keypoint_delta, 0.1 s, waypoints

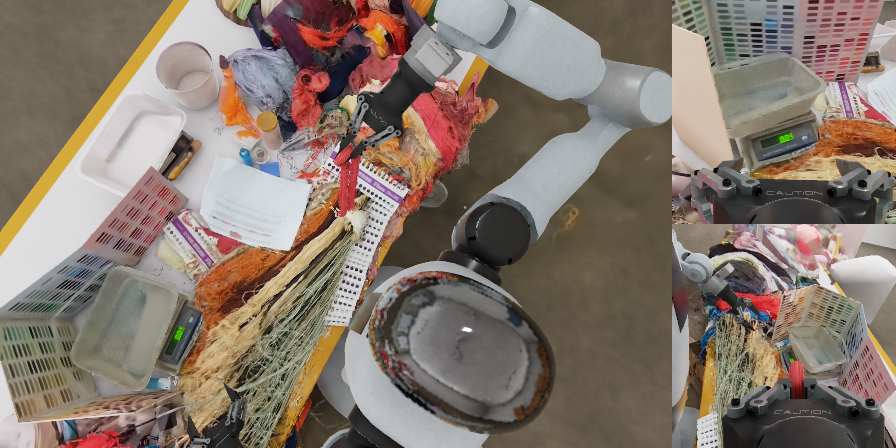R 6 712 275, -63 58 -52, -74 -24 63, 12. L -288 1062 -154, -55 58 60, 73 -2 68, 101. Camera 1265, 0 97 23, 100 0 0

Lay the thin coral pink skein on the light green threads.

R490510480491497507509503493
